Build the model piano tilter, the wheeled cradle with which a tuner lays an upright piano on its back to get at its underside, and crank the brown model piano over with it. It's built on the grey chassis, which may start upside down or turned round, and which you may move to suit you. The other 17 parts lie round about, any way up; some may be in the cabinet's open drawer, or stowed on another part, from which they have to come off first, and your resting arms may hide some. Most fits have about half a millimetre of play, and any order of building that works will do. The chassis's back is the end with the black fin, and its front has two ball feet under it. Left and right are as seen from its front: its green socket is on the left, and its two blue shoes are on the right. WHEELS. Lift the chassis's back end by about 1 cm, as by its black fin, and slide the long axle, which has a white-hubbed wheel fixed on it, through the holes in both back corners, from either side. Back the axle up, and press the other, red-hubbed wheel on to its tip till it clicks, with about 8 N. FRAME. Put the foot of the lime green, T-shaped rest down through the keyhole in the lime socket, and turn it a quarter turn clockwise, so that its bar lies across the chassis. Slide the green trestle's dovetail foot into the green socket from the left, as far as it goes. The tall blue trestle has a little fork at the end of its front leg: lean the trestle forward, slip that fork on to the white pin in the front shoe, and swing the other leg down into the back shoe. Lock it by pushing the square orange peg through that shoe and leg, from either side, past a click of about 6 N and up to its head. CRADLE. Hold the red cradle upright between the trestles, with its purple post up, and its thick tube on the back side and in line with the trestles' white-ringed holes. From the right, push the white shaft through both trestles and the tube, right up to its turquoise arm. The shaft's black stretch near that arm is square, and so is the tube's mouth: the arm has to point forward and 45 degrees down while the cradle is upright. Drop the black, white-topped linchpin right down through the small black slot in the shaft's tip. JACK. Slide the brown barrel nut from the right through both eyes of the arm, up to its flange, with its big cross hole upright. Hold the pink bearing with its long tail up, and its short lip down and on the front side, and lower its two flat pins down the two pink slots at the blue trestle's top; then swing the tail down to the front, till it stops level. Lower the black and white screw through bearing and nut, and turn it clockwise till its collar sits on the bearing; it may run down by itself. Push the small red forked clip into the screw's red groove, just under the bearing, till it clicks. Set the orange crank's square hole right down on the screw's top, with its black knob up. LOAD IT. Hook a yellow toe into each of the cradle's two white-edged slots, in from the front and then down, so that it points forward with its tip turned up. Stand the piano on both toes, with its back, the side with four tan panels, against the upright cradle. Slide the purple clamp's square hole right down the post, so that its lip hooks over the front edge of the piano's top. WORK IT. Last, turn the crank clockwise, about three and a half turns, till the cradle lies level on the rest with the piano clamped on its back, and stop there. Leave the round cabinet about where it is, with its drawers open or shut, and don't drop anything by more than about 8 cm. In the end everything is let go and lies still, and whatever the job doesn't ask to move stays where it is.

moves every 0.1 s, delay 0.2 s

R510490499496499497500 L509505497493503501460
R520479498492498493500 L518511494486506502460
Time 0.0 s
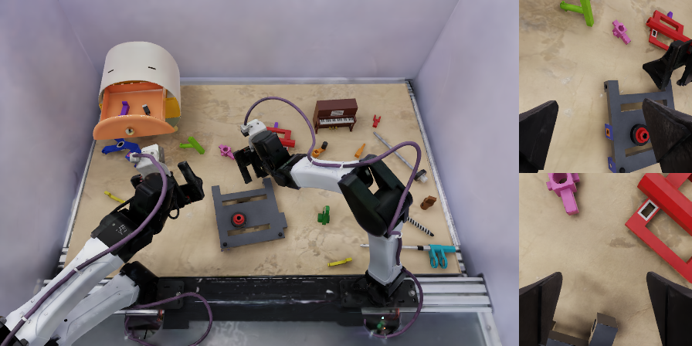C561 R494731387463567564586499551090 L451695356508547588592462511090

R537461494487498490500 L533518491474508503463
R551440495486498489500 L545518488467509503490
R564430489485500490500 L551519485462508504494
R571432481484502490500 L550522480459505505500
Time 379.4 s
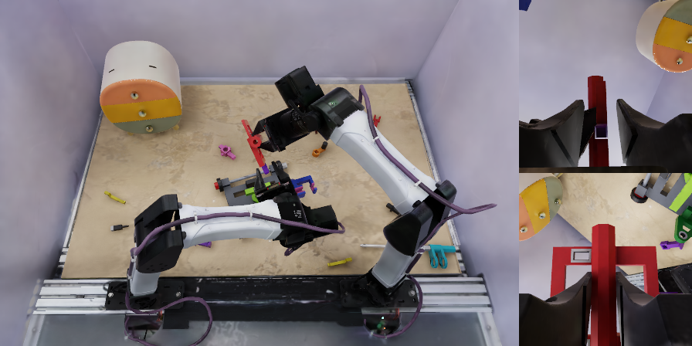C561 R496670372457583535542553426024 L504686358480544588411529465035

L492497513
L492497510
L491497510
L491497510
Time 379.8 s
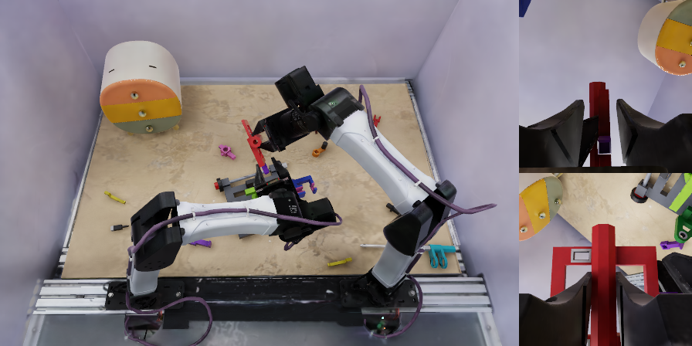C561 R496670372457583535542553426024 L504686362481544588411530466035

L491497510
L491495508
L492494506
L492494504
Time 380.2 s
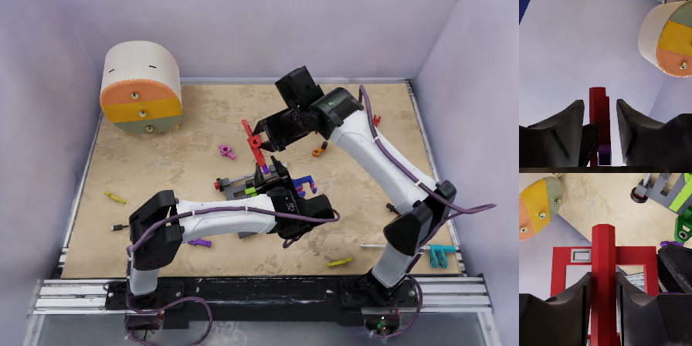C561 R496670372457583535542553426024 L503687363481544588411530466035

L491494504
L491494504
L492494503
L495496502
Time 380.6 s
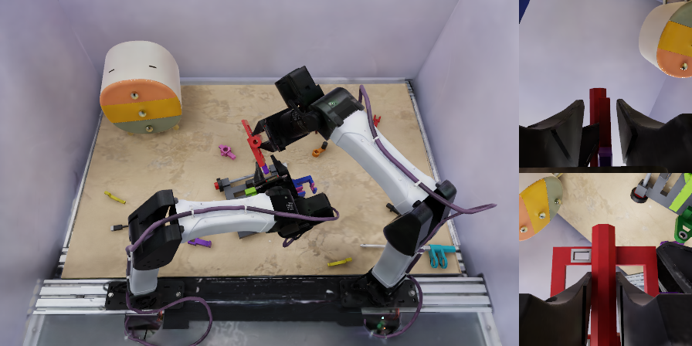C561 R496670372457583535542553426024 L503687364481544588411530466035

hold
L500503500
L500503500
hold
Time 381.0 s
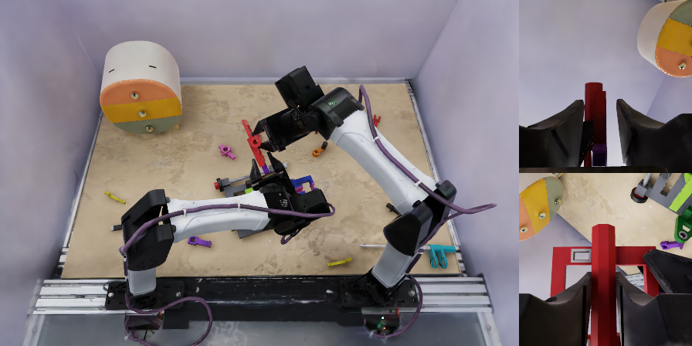C561 R496670372457583535542553426024 L501685365482544588412532466035

L500501500500499501464
L500501500500499501464
L500501500500500501477
L500501500500500501489
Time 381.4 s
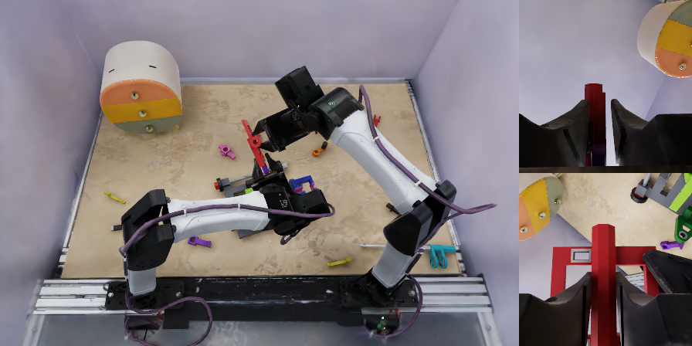C561 R496670372457583535542553426024 L501686365482544588412532466012

L500501500500500501488
L500501500500499501488
hold
hold
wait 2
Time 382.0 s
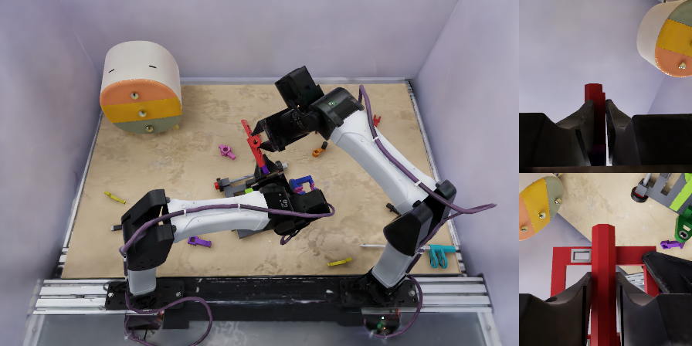C561 R496670372456583535541553426024 L501686365481544588411531466012

hold
hold
R500500500500500500514
R500500500500500500514
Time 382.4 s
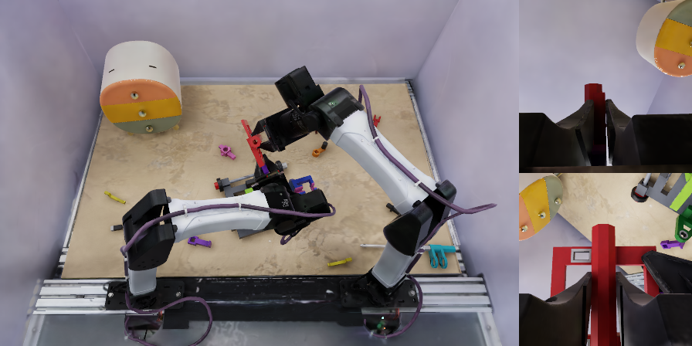C561 R496670372456583535541553426024 L501686365481544588412531465012

R500500500500500500514
hold
L500495500
L500495500
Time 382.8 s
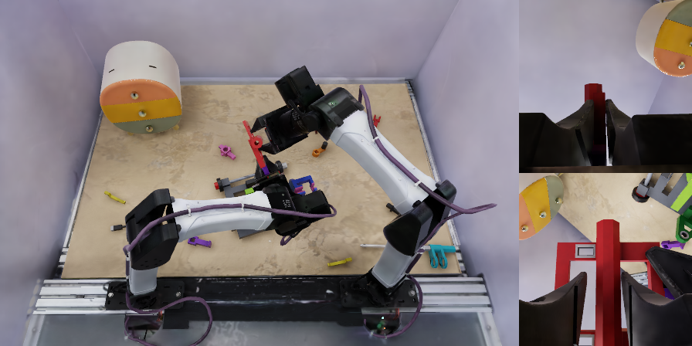C561 R495670372456582536541554427037 L501687365480544587411529465012

L500495500
L500495500
L500496500
L500496500
L500496500
L500496500
L500496500
L500496500
L500496500
L500496500
L500497500
hold
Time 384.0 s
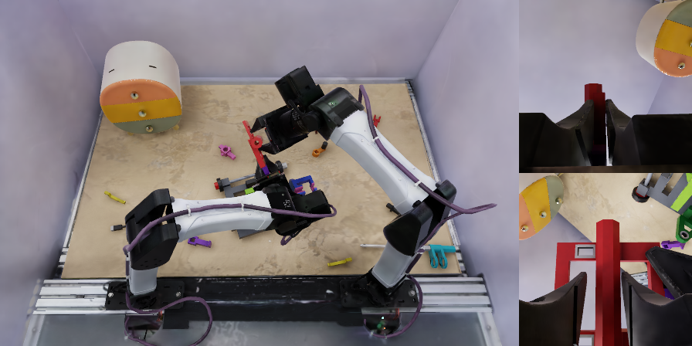C561 R495670372456582536541554427037 L501687365480544588411530465012

hold
hold
R505493497
R509486494
R513477490
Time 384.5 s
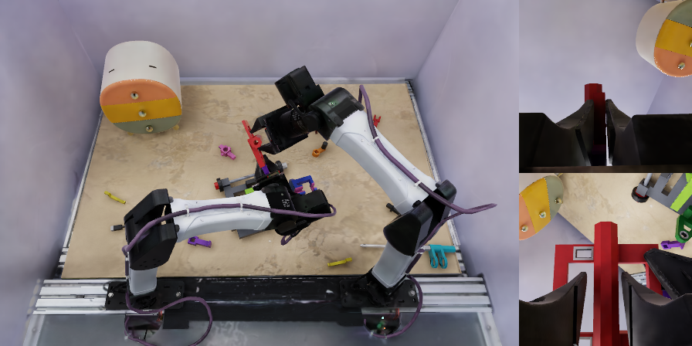C561 R496670372456583535542554426037 L501686365481544588411531465012

R515467488
R514466488
R514470488
R511481492
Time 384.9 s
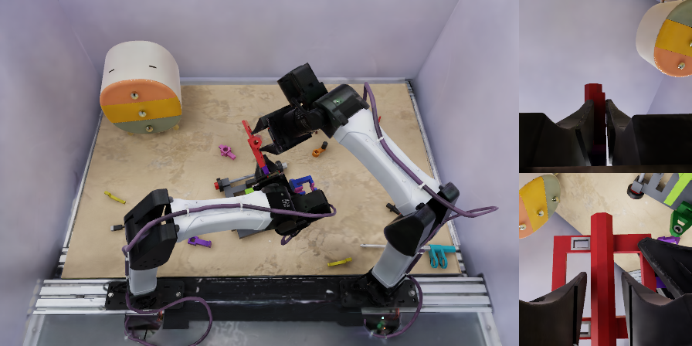C561 R498666370457583534542552426037 L501686365481544588411531465012

R509489496
R506494499
R504493501
R503492502
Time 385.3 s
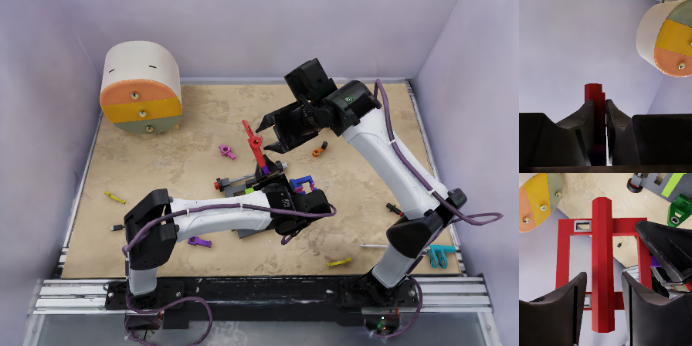C561 R500661367457583534542552426037 L501686365481544588412531465012

R503492502
R502493502
R501496501
R500497500
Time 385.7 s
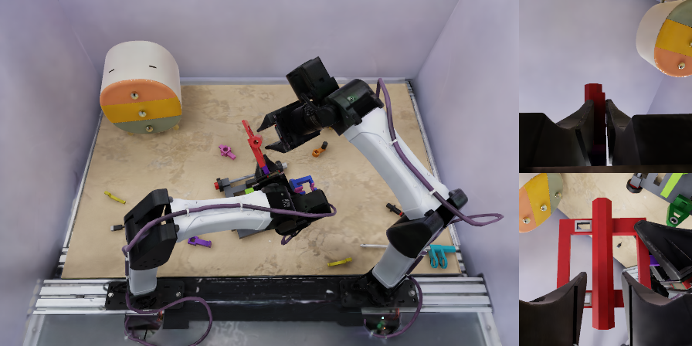C561 R501660367457583535542553426037 L501686365481544588412531465012

R500497500
hold
hold
hold
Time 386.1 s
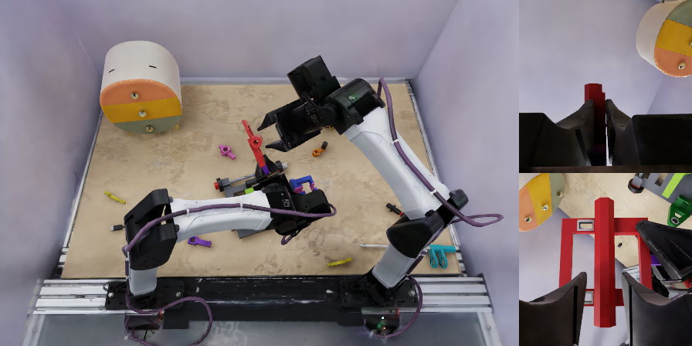C561 R501660368456583535542553427037 L501686365481544588412531465012

hold
L492503496498500495490
L485507492496499490490
R512507496502496496518 L467516483491495478490
R524514491503493491518 L453526475485492469490
R544527482505486484514 L445536469480488462490
R558537476506481478500 L443540466477485458490
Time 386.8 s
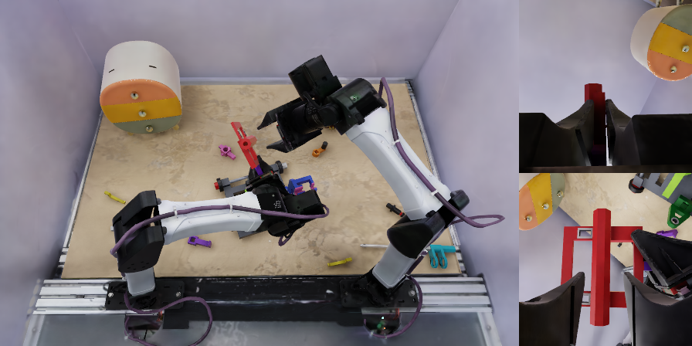C561 R502660367456583535543554428048 L496686362483547587416539463012

R567546473506476474500 L448542469477483461490
R570548473506474472500 L454543470477483466490
R571550473504473471500 L466540475480485474490
R572551472502472470500 L474538477481488481490
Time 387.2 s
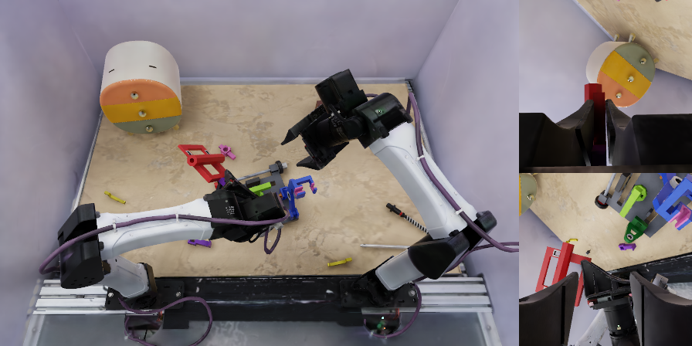C561 R519667359464587534562549439055 L479690354495563577442561446012

R572551472500473470500 L485532483485492489490
R573551471498473471500 L492527487488496495490
R574550470495475472500 L496523491491498499490
R575549470493476474500 L497521492492500501490
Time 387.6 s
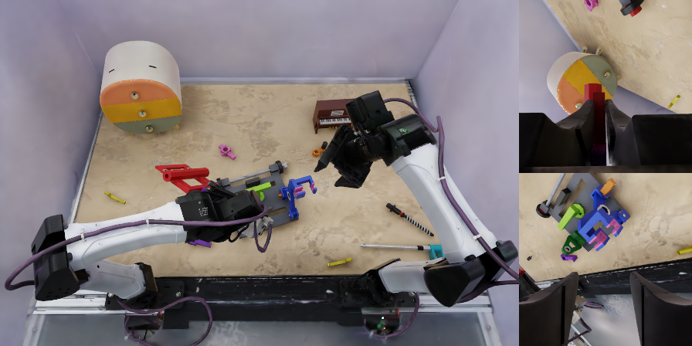C561 R539680350478592531583535457055 L472694349501571570463565434012

R575549469490478476500 L496520493493500502490
R575549468487480477500 L496519493493500503490
R575548468485482480500 L497516495494500502490
R574547467483484482500 L498510497496500502490
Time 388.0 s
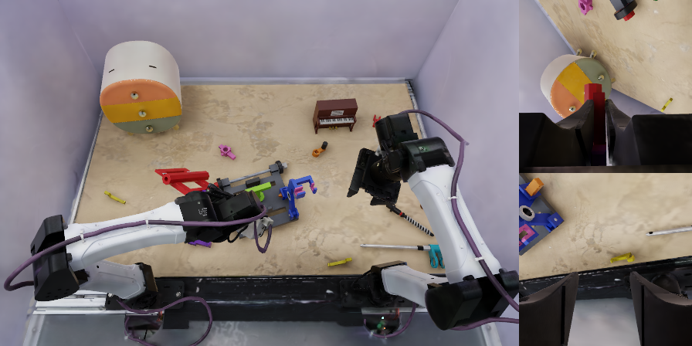C561 R561693341493597525595515471055 L471697348501573568465564432012

R574545467482487486500 L500507499
R573544468481489489500 L500504499
R573544469481490493500 L500502500
R572545469480489496500
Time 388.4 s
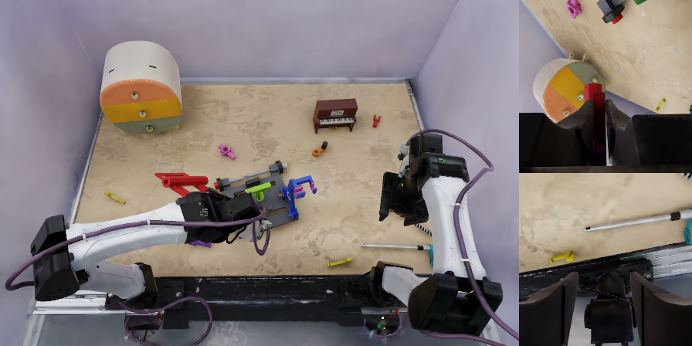C561 R583705331505599511597498477055 L471699347501576565464561429012

R571546469479487501500
R569546469481486504500
R556538475484485505500
R543532479488485505500
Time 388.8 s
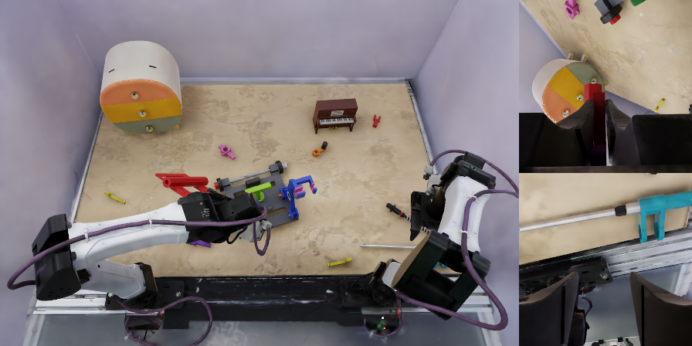C561 R605716322506600496597493478055 L470700347500577564464560429012

R526522486491486504500
R518516490493489503500
R510511492494493503500
R505508493495496503500
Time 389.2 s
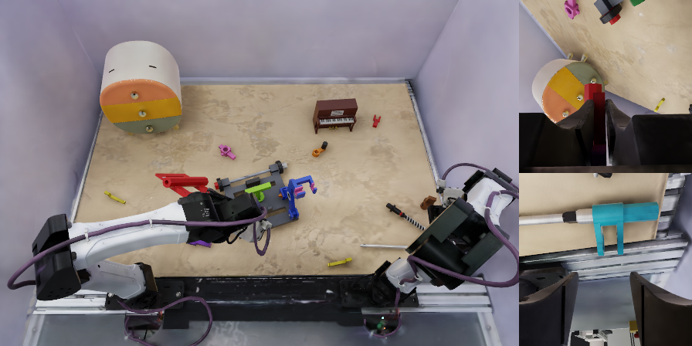C561 R619724316504599488599495488055 L470700347500577564464560428012

R501506495495498502500
R500505495495499502500
R499505495495499502500
R499505495495499502500
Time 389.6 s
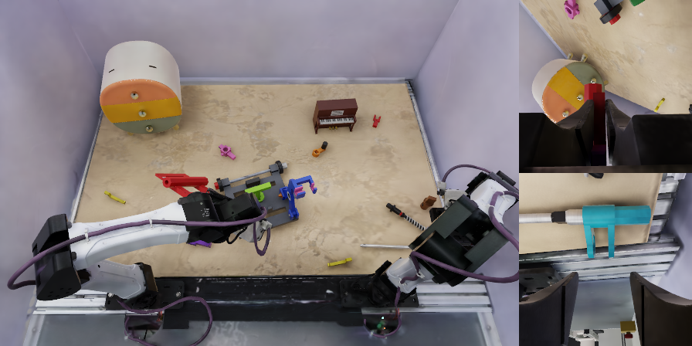C561 R621725316504599488600495492055 L470700347500577564464560428012

R498505496496500502500
R498503497497500502500
R498501498
R498500499
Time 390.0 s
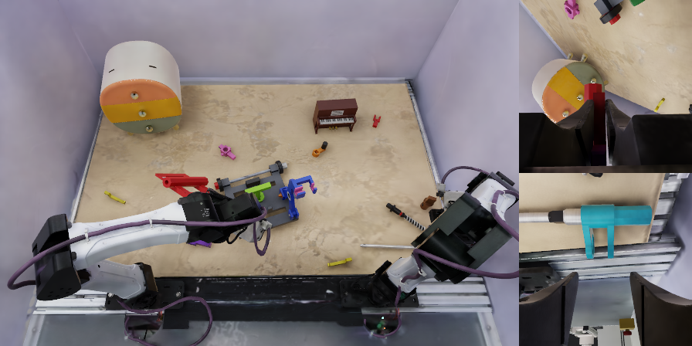C561 R621726315503599485600496493055 L470700347500577564464560428012

R498500499
R498500499
R498500499
R498500499
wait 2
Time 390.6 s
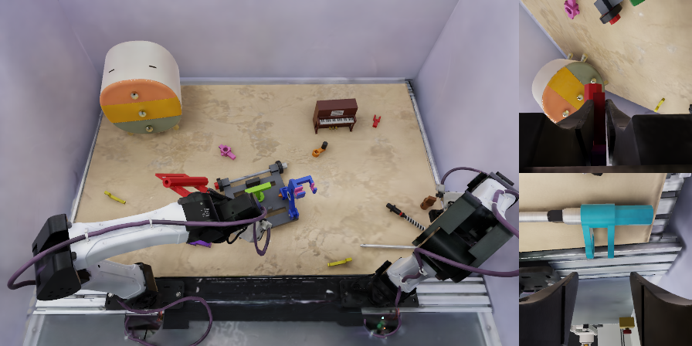C561 R621727315502599484600496493055 L470700347500577564464560429012

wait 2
R499508499
R499515498
R499515498
R498520498
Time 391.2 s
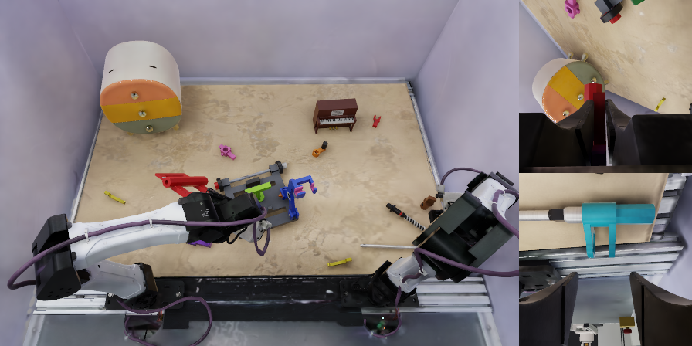C561 R621727314502599484600497493055 L470700347500576565464560429012

R498520498
R499520498
R499519498
R500516499
